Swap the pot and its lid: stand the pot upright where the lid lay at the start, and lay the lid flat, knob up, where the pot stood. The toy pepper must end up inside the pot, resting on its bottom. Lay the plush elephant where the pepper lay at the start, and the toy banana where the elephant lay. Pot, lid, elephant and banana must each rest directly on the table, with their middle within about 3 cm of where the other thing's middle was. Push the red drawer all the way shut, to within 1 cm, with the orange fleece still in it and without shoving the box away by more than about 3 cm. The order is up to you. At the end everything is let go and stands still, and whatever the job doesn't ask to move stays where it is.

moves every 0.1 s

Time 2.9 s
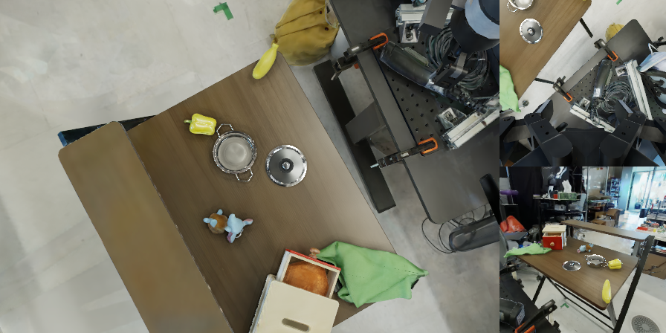C585 R576686313503600499534500594085

R496507492500499500460
R492515484500498500460
R485528470501492502460
R482536462501487503460
R478543454501476505460
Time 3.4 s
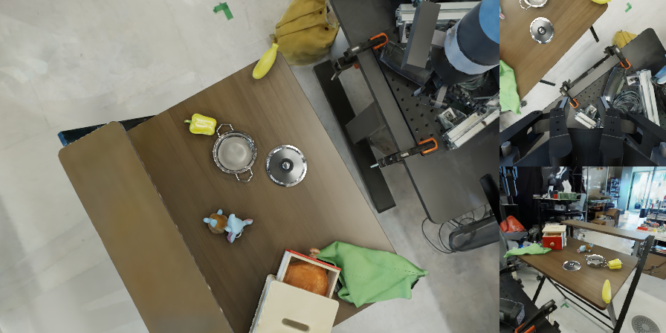C585 R570695303499600500523500597034

R478545452501470506460
R478547451501464507473
R478547451500464508487
R478547452499463508500
R478547451498463508500
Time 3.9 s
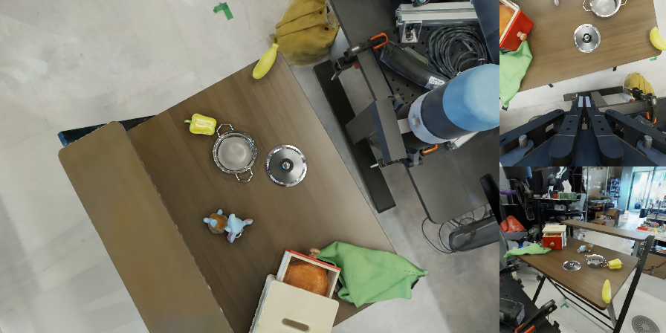C585 R559715280486599496470500595001

R479547451497463507500
R479547451496464506499
R479547451495464505499
R479547451495464505499
R479546451494464505499
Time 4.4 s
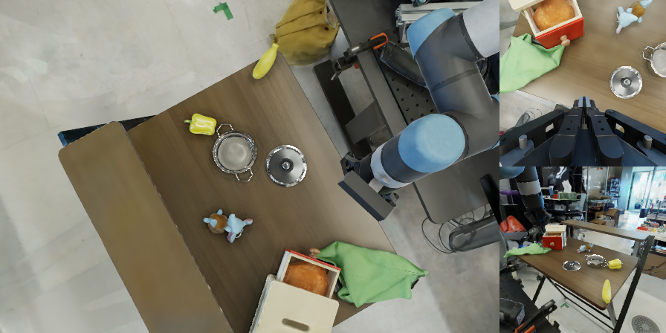C585 R548735258483596480423500564001

R479546451493465504499
R480542454495473502499
R482539458496481501499
R486530467498491501499
R490525475499495500499
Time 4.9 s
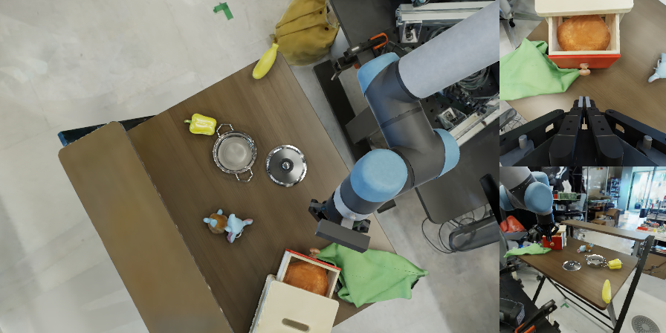C585 R539751240488594468406500535001

R496514487
R499507494
R502502500
R502502500
R502502500
R502502500
R502502500
R502502501
R501501500
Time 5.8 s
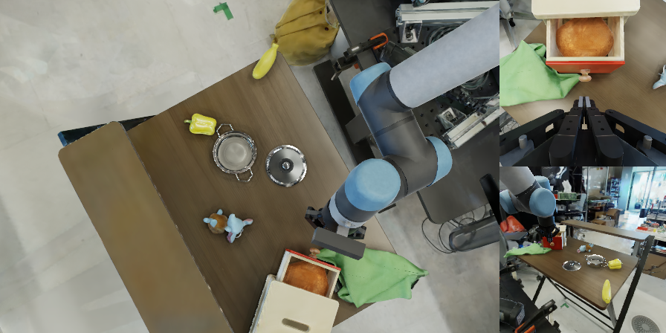C585 R539754237489594468406500534001

hold
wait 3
R496503491
R491505481
R488505472
R487503469500499500499
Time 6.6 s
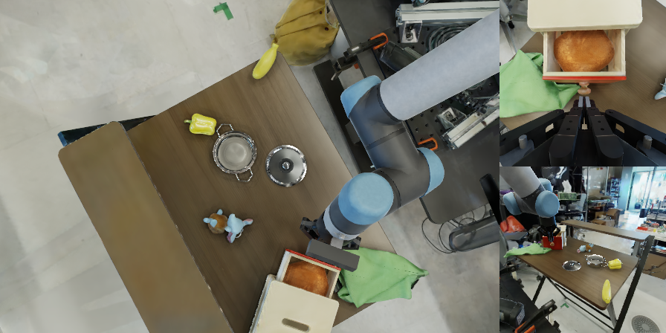C585 R536755231489594468406500534001

R488502468
R488501467
R489500468
R489499468
R491500474
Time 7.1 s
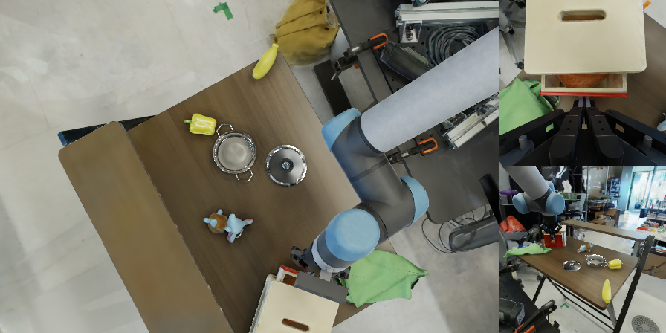C585 R531756216489594468406500533001

R492500478
R495500485
R496499488
R498500494
R499500497
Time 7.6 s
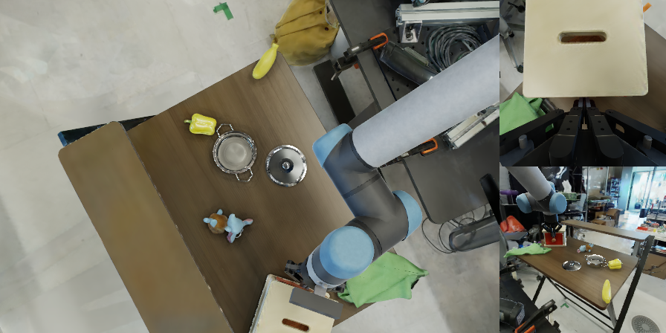C585 R529756211489594468406500533001

hold
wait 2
R501499512
R503498526
R501500549503500499499
R497502562506500498499
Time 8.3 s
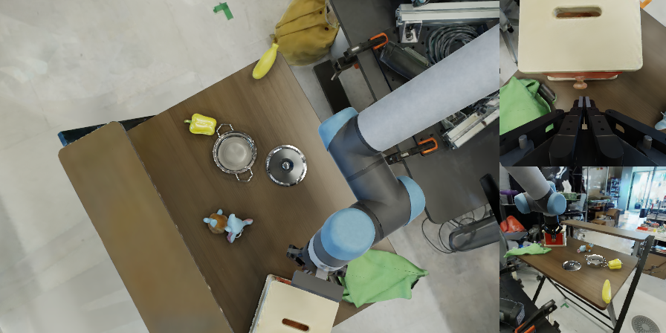C585 R530757222490595470406501533001

R492506573510500497535
R489507575513500496535
R487508576514500495533
R486508576515500495521
R487508574513500496510
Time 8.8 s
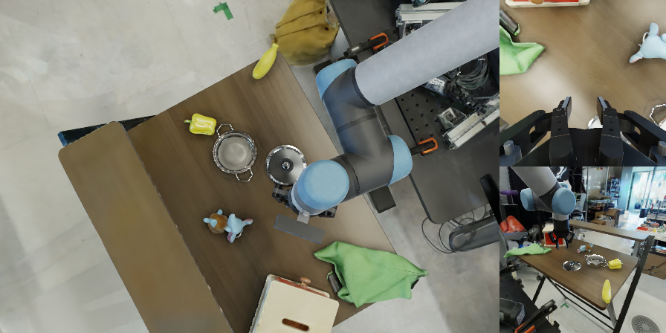C585 R525761255497599490406500533036

R488508571513500496500
R490506557508500497500
R492504545505500498500
R495502524
R498499512
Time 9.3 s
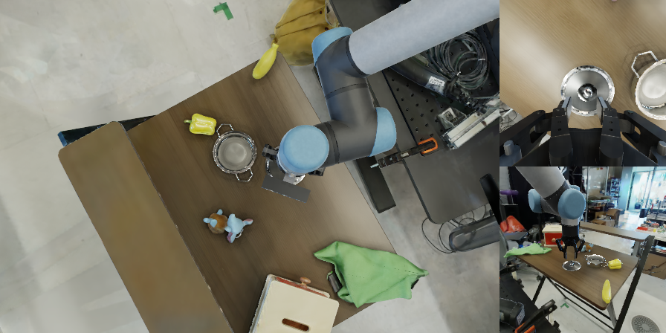C585 R521764276501600501406501533036

R499498502
R499498501
R499498501
R499498501
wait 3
R498508500
R497517499
R496521499
R497517499
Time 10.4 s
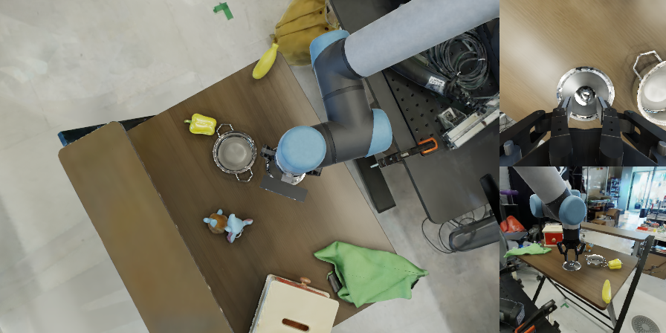C585 R520768276500600500406500533036

R498513499
R499511499
R499509499
R499507499
R499505500
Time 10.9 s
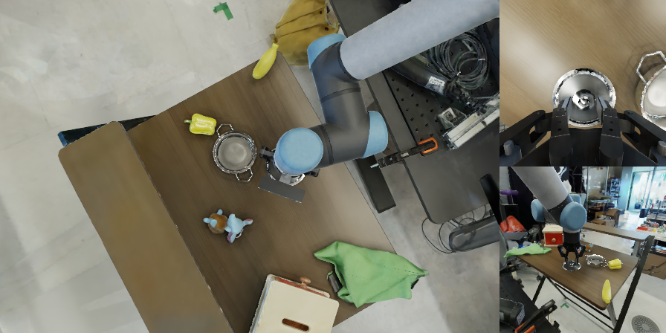C585 R519772276500600500406500533036

R500503500
R500502500
R500502499
R500502499500500500464
R500501499500500500464
R501501500500500500466
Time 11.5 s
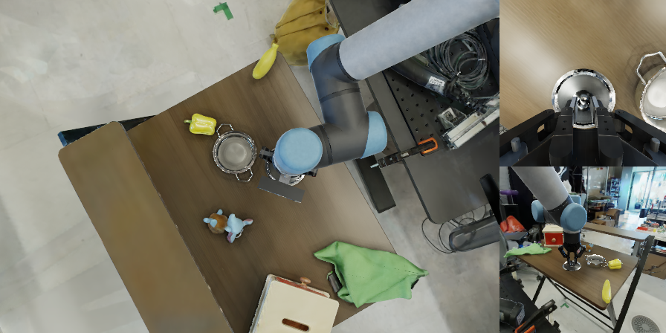C585 R519772276500600500406500533018

R501501500500500500481
R501493500500500500484
R501484500500500500484
R501473500500500500484
R500467499
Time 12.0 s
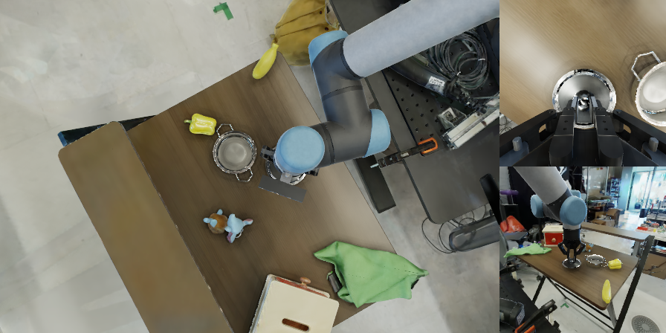C585 R520767276500600500406500533016

R500475499
R499487499
R499497500
R499498500
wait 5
R496497514
R491495528
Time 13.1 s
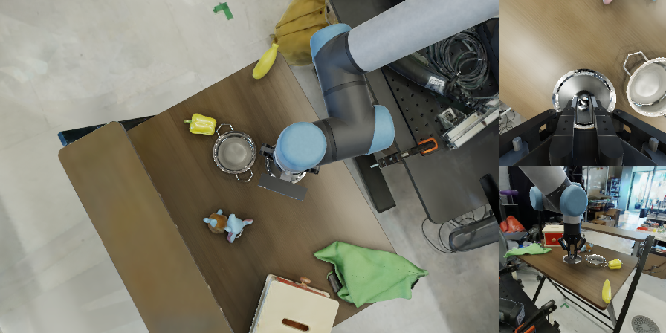C585 R518761278500600500406500533016

R485493548
R482493557
R482502560
R483510556
R488521541
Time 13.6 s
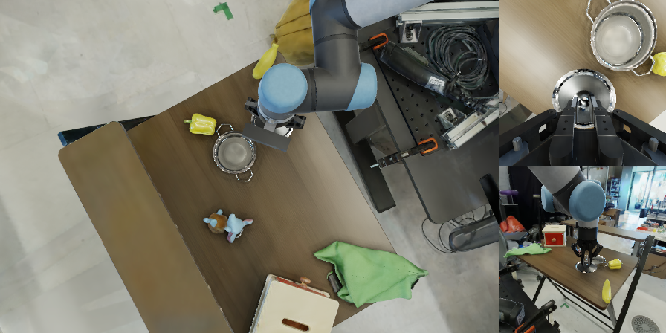C585 R510761302500600500406499533016

R492525528
R498526513
R500522507
R501517503
R501515502
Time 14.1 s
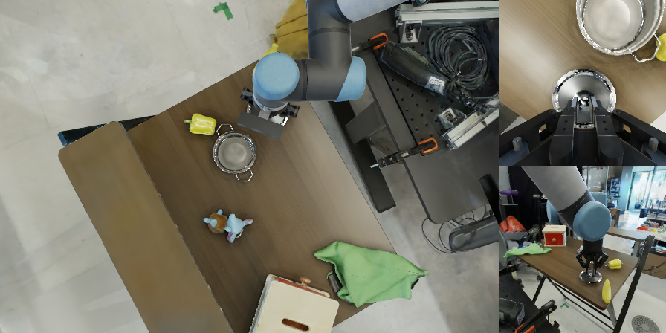C585 R509770307499600500406499533016

R501510501
R502507500
R502504500500500499516
R501503500500500499516
R501503500500500499516
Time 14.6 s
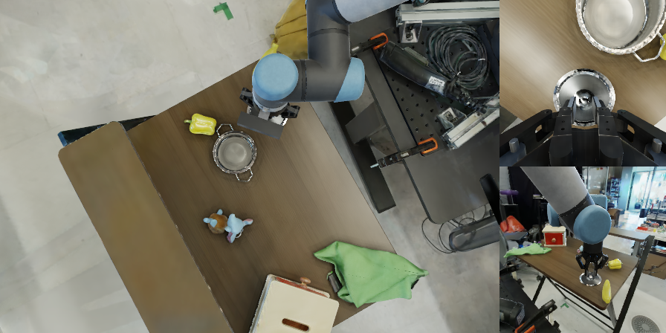C585 R509771307500600500406500533028

R501503500500500500508
R501502500
hold
hold
hold
R499490498
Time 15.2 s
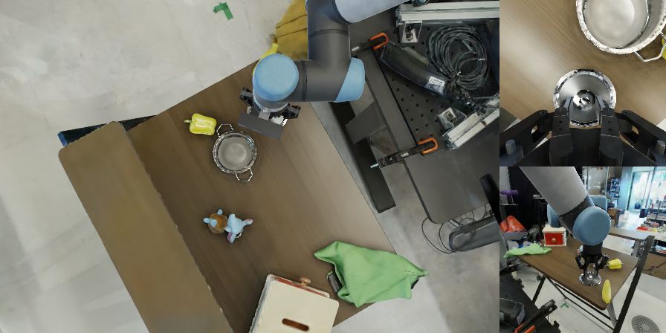C585 R509771307500600500406500533032

R498480495
R493472478500493500500
R488471462500487500500
R483478450500478500500
R482486448500475501500
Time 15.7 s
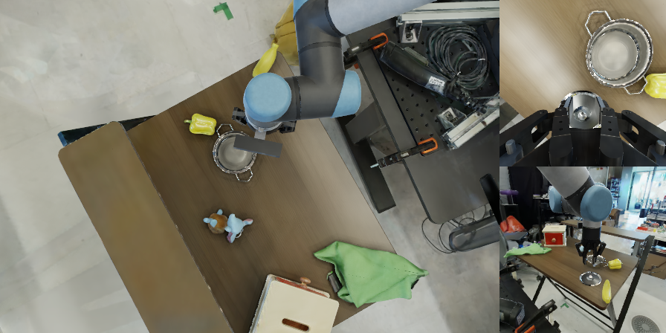C585 R505762294501600500401501516032

R485494456500479501500
R489497464500486500500
R494499481500494500500
R497500491
hold
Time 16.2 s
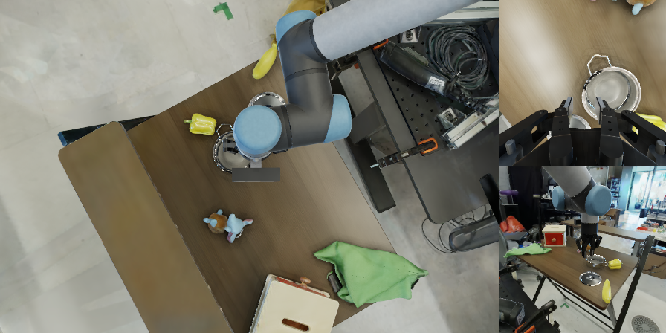C585 R501761283500600500400500499032

hold
hold
R500511500
R500522500
R501527500
R501522500
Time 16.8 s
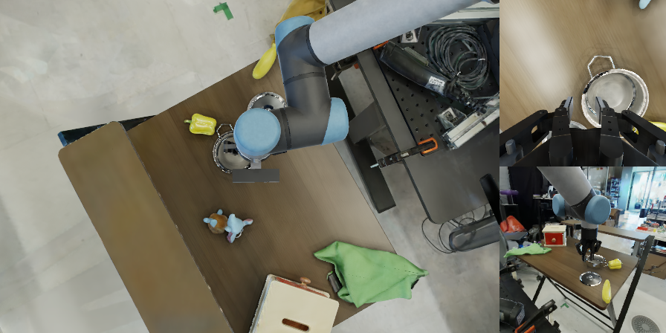C585 R501768283500600500400500499032

R501516500
R500513500
R501508500
R501504500
hold
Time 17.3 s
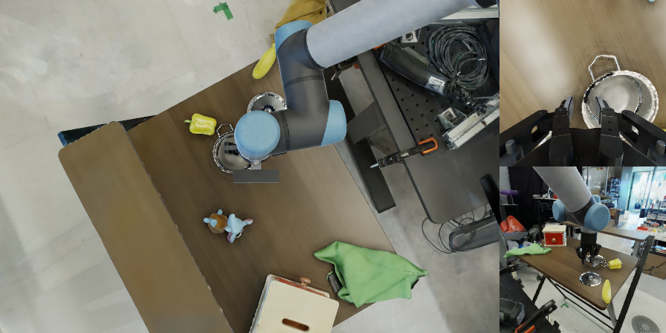C585 R501772283500600500400500499032

hold
R500500500500500500468
R500500500500500500468
R500500500500500500470
R500500500500500500485
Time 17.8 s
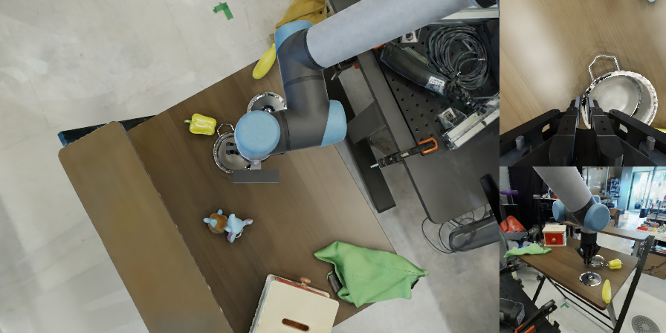C585 R501772283500600500400500499009

R500492500500500500491
R500484500500500500491
R500473500500500500491
R499466499
R499474499
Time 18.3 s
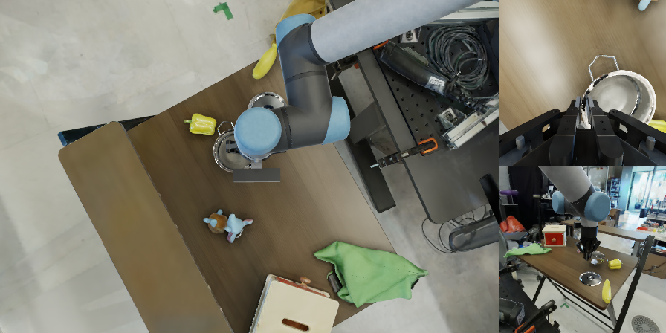C585 R502764283500600500400500499009

R498486499
R498496500
R498496500
R499496500
R499496500
R499497500
hold
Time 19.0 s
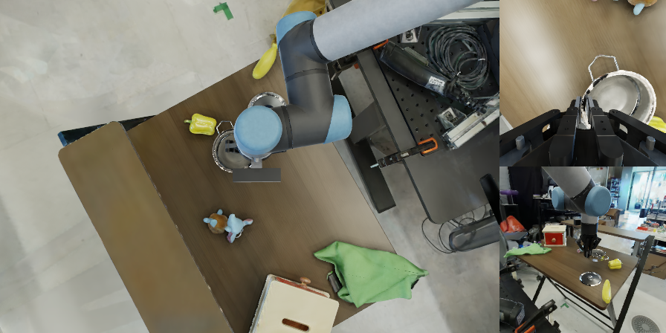C585 R501761283500600500400500499009

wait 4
R512497494500507500491
R525495489500513500491
R544494480500528500491
R552495476500537500491
R553504475500536500491
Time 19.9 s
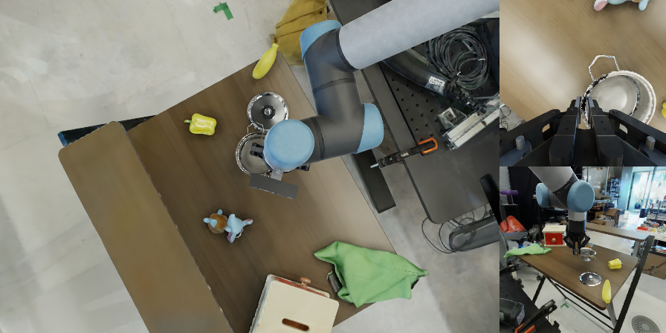C585 R516759276500600500406500534009

R548512478500527500491
R534521485500513500491
R523523490500505500491
R511522496
R508521497
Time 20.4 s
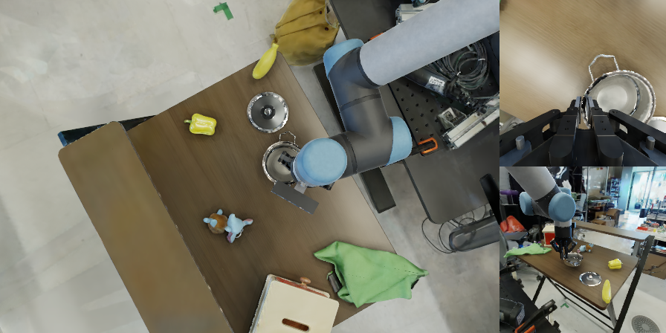C585 R528767270500600500413500549009

R504516499
R503515500
R503510500
R503507500
R503504501500500499521
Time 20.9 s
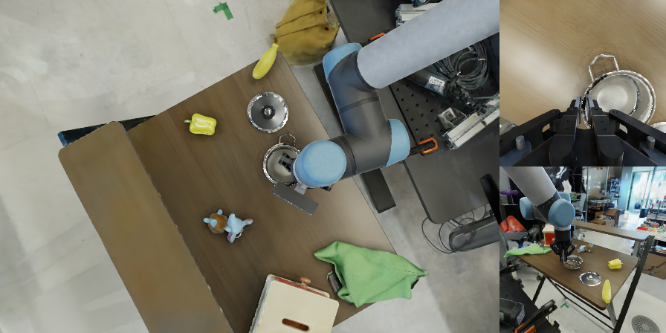C585 R528770270499600500413499549009

R503504501500500499521
R502504501500500499521
R502503501500500499511
R502502501
R501501500
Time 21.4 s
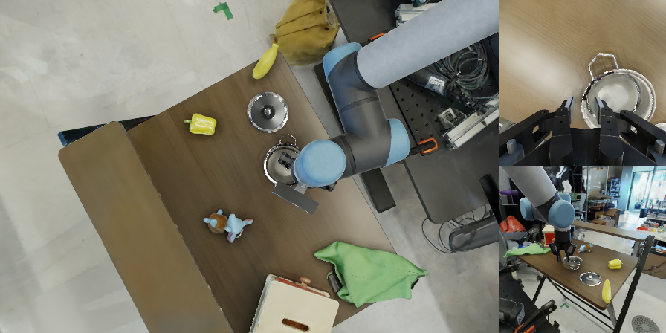C585 R529771270500600500413500549029

hold
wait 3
R499487502
R499473503
R490459519500503501500
R481455533500507501500
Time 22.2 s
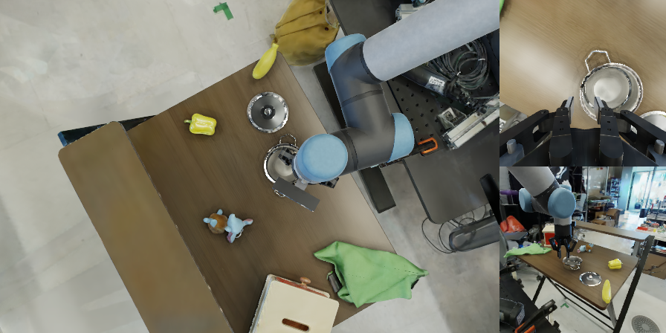C585 R528762274501600500414501551029

R470473553500519501506
R465492561500528501506
R464511564500534501506
R466515561500532500500
R472515549500523500500
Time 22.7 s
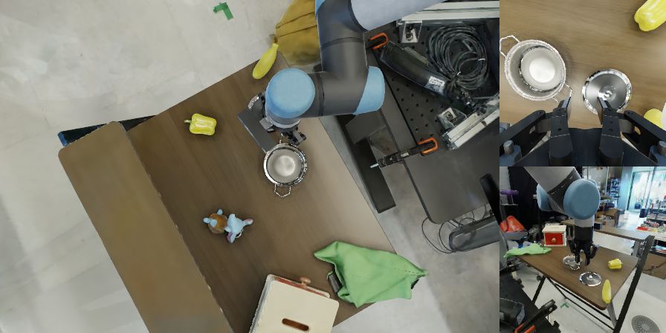C585 R513761300501600500442500582036

R477512540500514500500
R487506521500505501500
R494502509
hold
hold
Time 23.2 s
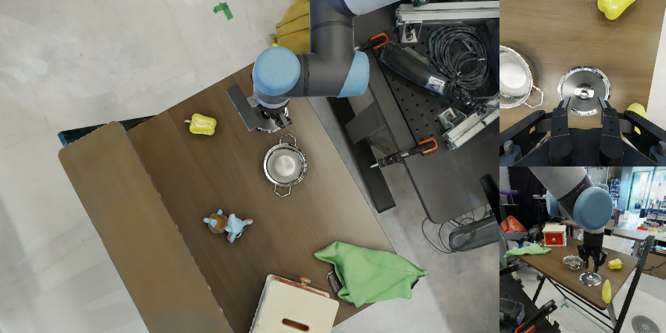C585 R509764307500600500449500586036

hold
R499508500
R499517500
R499521500
R500517500
R500512500
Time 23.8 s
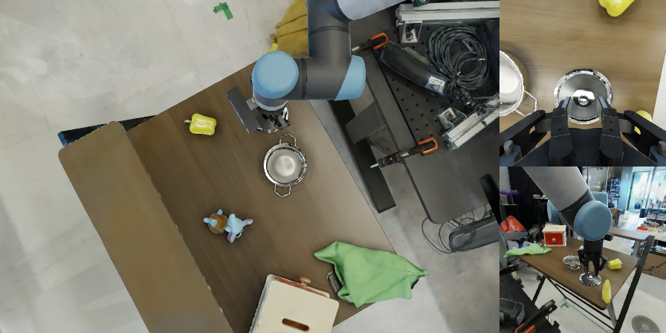C585 R509770307500600500449500586036

R500510500
R500508500
R500506500
R500504500
R501502500
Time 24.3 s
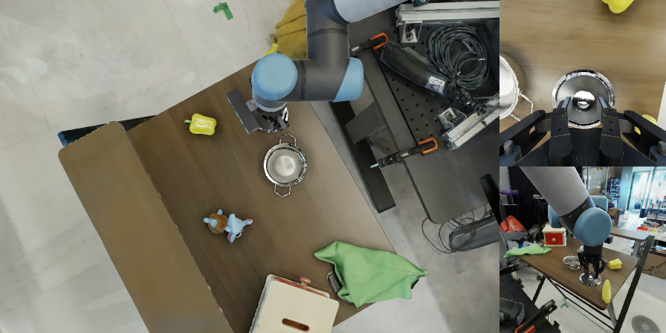C585 R509772307500600500449500586036

hold
hold
R500500500500500500464
R500500500500500500464
R500500500500500500466
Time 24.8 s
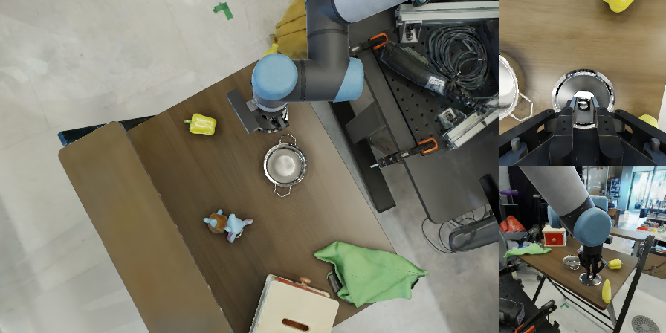C585 R509772307500600500449500586018

R500500500500500500481
R500492500500500500484
R500484500500500500484
R500472500500500500484
R499466500
